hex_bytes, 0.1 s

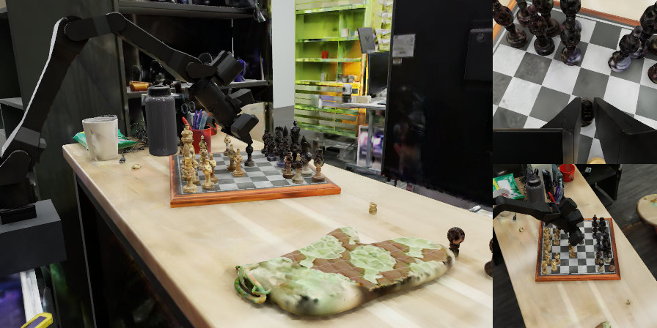R -1 236 1030, 56 77 30, 48 0 -88, 8. Camera 324, 0 28 96, 100 1 0

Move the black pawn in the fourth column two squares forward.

8028098007FD80A7F3BE3
